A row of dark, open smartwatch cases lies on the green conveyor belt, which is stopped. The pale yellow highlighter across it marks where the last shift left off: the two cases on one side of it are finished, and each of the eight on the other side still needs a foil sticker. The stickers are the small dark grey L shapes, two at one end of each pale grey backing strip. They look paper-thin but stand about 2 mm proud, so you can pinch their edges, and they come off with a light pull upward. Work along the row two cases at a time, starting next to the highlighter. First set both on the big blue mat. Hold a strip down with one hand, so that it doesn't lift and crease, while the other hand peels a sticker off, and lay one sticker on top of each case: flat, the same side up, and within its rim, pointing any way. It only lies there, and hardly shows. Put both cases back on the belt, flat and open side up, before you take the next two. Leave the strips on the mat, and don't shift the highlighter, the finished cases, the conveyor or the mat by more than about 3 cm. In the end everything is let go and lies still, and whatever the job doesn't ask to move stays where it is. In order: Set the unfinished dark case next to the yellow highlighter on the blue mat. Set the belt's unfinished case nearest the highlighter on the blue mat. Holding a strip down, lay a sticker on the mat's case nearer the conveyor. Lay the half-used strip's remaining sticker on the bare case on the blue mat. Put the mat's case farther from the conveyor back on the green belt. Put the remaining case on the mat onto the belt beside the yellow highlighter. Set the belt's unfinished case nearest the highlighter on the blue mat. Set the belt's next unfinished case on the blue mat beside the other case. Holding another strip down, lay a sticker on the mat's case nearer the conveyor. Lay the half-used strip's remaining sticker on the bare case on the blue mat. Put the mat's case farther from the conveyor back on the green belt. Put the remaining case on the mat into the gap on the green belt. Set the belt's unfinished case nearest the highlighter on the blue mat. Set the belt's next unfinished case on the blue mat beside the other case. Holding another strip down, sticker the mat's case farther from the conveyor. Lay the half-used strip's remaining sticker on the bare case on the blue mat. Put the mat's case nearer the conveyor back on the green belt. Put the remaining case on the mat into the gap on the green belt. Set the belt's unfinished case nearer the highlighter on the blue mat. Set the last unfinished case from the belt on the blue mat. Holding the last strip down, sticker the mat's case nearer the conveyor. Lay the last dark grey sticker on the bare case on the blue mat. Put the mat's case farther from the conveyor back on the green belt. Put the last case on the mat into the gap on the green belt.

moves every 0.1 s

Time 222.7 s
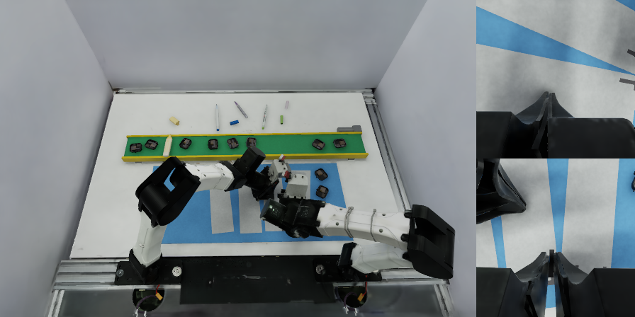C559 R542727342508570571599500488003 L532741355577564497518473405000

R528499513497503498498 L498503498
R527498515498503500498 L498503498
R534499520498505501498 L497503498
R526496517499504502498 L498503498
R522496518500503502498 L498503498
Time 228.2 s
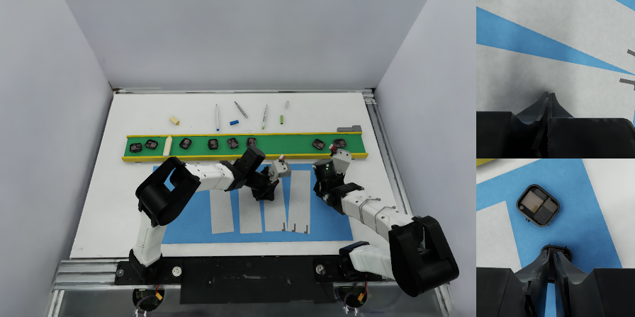C559 R576735367526570567593502462003 L532741355577564497518473405000

R504515490496500499498 L497503498
R503513491496500499498 L497503498
R501507495 L498503498
R500502499 L497503498
L497503498
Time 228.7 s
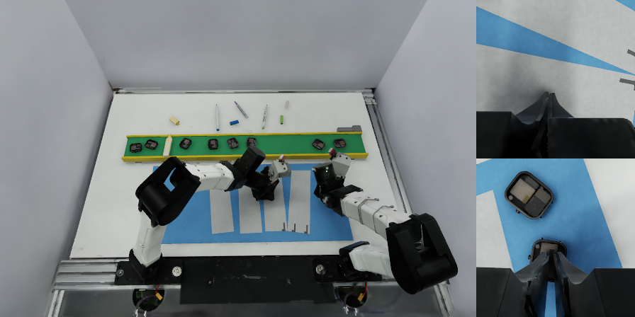C559 R577739365526572564593500462003 L532741355577564497518473405000

L498503498
L498503498
L497503498
L497503498
R500500500500500499514 L498503498
R500500500500500499514 L497503498
R500500500500500500511 L498503498
L498503498
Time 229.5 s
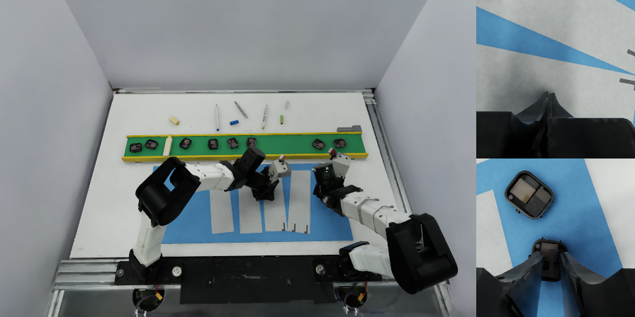C559 R577739365526572564593500462016 L532741355577564497518473405000

L497503498
L497503498
L497503498
R500496500 L497503498
R500492500 L497503498
R500480500 L497503498
R500468500 L498503498
R495465499501499500500 L497503498
R490468497502498500500 L498503498
R480483484499495499500 L498503498
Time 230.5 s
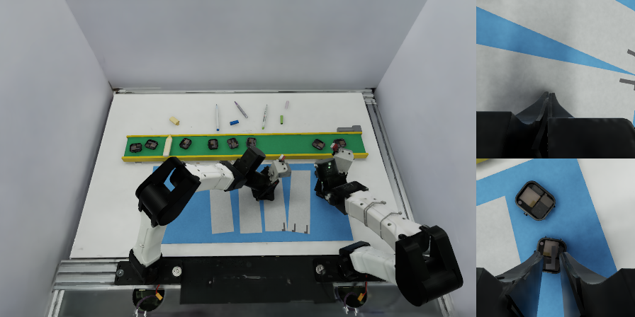C559 R576731364525572565593500464016 L532741355577564497518473405000

R472492474498492499500 L497503498
R473493476500494500500 L497503498
R474493475501495500500 L497503498
R475495473501497500500 L497503498
R472498469500495499500 L498503498
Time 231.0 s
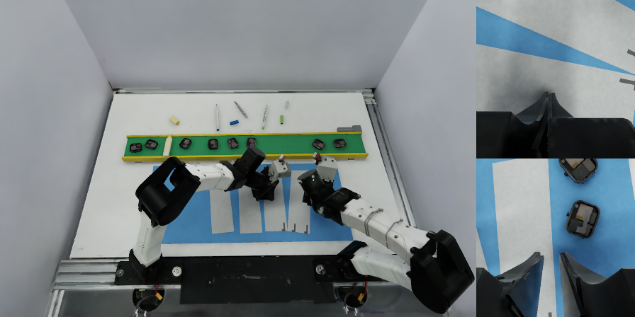C559 R564730356515572567598500479016 L532741355577564497518473405000

R483498477 L497503498
R485496479501500499500 L497503498
R483495479502500499500 L497503498
R474494474503497499500 L497503498
R480493481503498500500 L498503498
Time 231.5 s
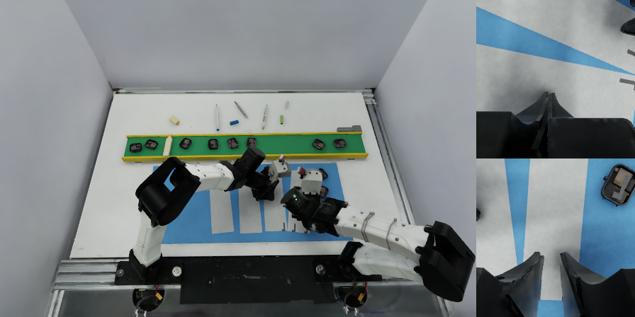C559 R551732344506574567600498493016 L532741355577564497518473405000

R481491484503499501500 L497503498
R480491485503500501500 L497503498
R475491482504498500500 L497503498
R479491486503498500500 L497503498
R486496491504501500500 L497503498
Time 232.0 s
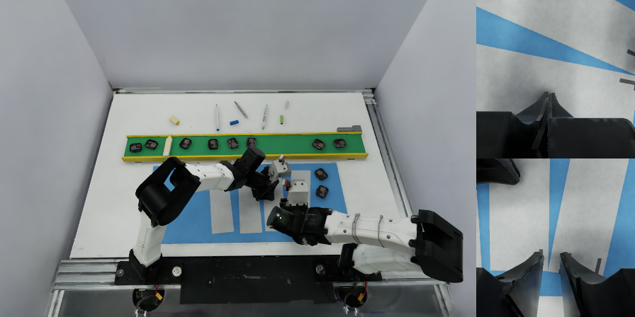C559 R542733336500574567600498502016 L532741355577564497518473405000

R491498495504502501500 L497503498
R490501494504502500500 L497503498
R491499495504501501500 L497503498
R495500500504502501500 L497503498
R497500503504503502500 L498503498
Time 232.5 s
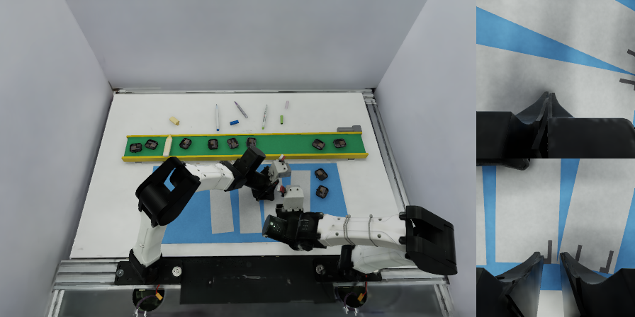C559 R539735333499574567600498504016 L532741355577564497518473405000

R499502504504503501500 L497503498
R501505503504503500500 L497503498
R503506503504503499500 L497503498
R503505503504502499500 L497503498
R502504503504502500500 L497503498
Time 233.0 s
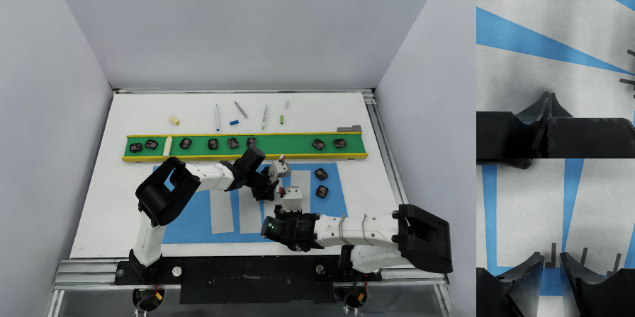C559 R538738333499574568600499503016 L532741355577564497518473405000

R502501503504502500500 L497503498
R503500502503502499500 L497503498
R503498502503502499500 L497503498
R504498502503502499500 L497503498
R504497502503502499500 L497503498
R504497502503502499500 L497503498
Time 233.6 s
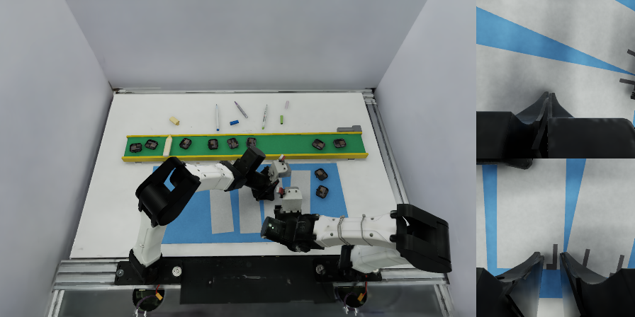C559 R538738333499573568600500502016 L532741355577564497518473405000

R504498502503502499500 L497503498
R504498501 L497503498
R503499501 L497503498
R503500500 L497503498
R502500500 L497503498
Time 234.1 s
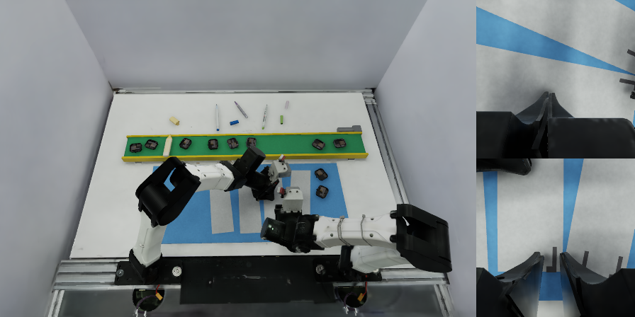C559 R538738334500571570600500501016 L532741355577564497518473405000

L497503498
L497503498
L497503498
L497503498
L497503498
R500502499 L497503498
R500504499 L497503498
R501507499 L497503498
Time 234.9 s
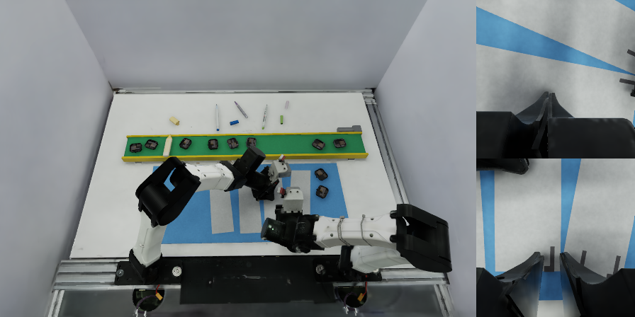C559 R539738334500571570600499501016 L532741355577564497518473405000

R501510499 L497503498
R501508499 L498503498
R497506500 L497503498
R495505501 L497503498
R495504501 L497503498
